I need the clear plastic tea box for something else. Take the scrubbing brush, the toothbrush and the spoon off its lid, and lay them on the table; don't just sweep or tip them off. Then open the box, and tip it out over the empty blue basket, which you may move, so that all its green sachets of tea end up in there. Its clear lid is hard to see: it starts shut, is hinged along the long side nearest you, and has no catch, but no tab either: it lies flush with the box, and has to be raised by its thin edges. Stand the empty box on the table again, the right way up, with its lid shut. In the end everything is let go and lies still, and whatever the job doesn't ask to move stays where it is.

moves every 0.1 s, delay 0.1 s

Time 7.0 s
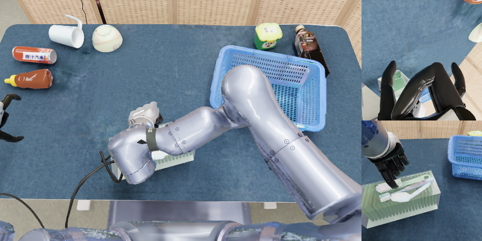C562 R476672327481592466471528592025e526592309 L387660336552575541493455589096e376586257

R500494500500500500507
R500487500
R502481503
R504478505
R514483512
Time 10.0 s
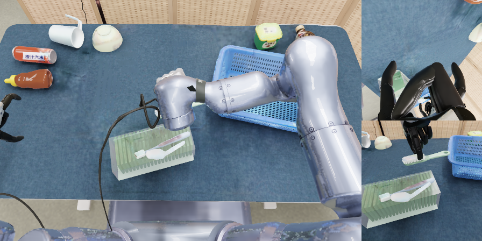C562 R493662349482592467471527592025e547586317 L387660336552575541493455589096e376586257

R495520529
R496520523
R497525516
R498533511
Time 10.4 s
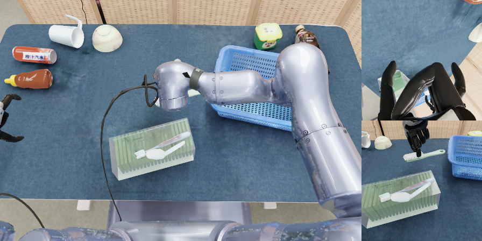C562 R491668360481592467471527592025e546591316 L387660336552575541493455589096e376586257

R499531506
R499529503
R499529503
R500529501
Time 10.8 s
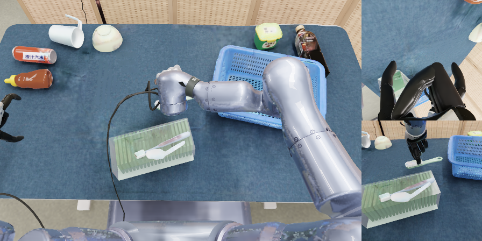C562 R491680364481592467471527592025e544598315 L387660336552575541493455589096e376586257

R500519500
R500515500
R500515501
R500515499
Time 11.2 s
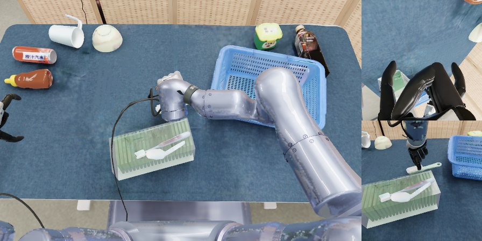C562 R491688365481592467471527592025e542602314 L387660336552575541493455589096e376586257

R499512499
R499510500
R500508500
R500508499
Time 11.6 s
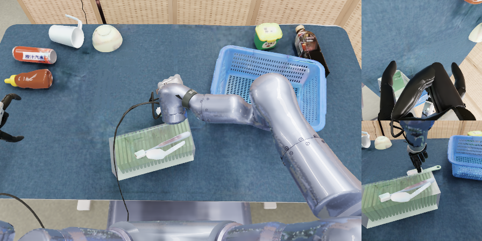C562 R491692365481592467471527592025e541605313 L387660336552575541493455589096e376586257

R500509499
R500509498
R500505498e496498500
R500502499e497496501
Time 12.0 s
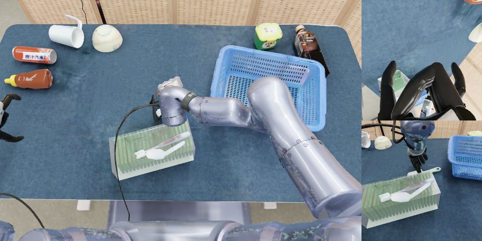C562 R491694365481592466471528592025e540606312 L387660336552575541493455589096e376586257

R500500500500499499522
R500500500500500500522
R500501500500500500508
hold
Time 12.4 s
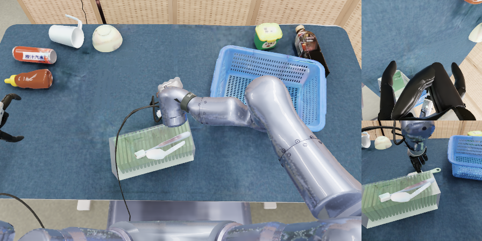C562 R491695365482592466471528592033e540605312 L387660336552575541493455589096e376586257

hold
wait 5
R500480500
R500459500
R501447500
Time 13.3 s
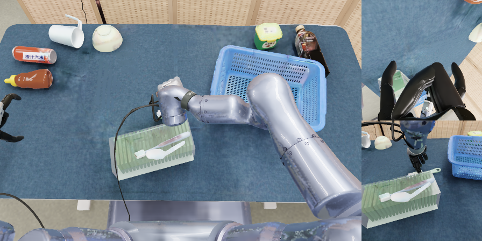C562 R491690364482592466471529591033e541603313 L387660336552575541493455589096e376586257

R502448495500500502500
R505453481499498505496
R509457471499498508500
R513470468499498507493
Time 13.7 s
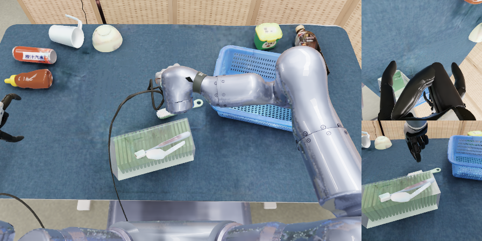C562 R491671358478591464467528590033e549591317 L387660336552575541493455589096e376586257

R513479471500498506493
R511484471499498505500
R507490485500499503500
R507493483500499503500
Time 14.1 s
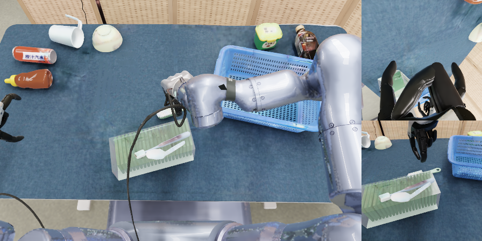C562 R495663345472588462462526589029e560585317 L387660336552575541493455589096e376586257

R509493474500499504500
R509493472500499503500
R507495484
R505497487500499501500
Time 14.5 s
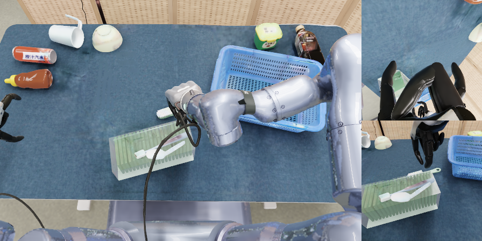C562 R498661335469587461459526588029e564585317 L387660336552575541493455589096e376586257

R505498486
R504499487501500502500
R503499490
R504501491
